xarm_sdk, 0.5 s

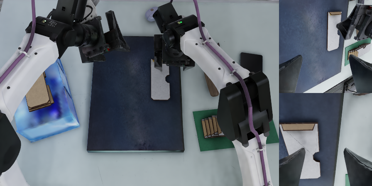R 443 -98 54, 30 -5 -95, 1 -100 5, 70. L 421 84 177, 42 -50 -76, 3 -83 56, 84. Camera -4 2 880, 39 1 -92, 2 -100 0
right.set_servo_cartesian([442.7, -97.6, 53.8, 177.0, -17.1, 1.2])
right.set_gripper_position(695)
left.set_servo_cartesian([420.8, 83.9, 177.2, 143.3, -19.3, 15.7])
left.set_gripper_position(834)

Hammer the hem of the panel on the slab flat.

right.set_servo_cartesian([445.7, -175.3, 74.0, 179.3, -18.3, 6.8])
right.set_gripper_position(696)
left.set_servo_cartesian([420.6, 83.7, 177.3, 143.2, -19.3, 15.7])
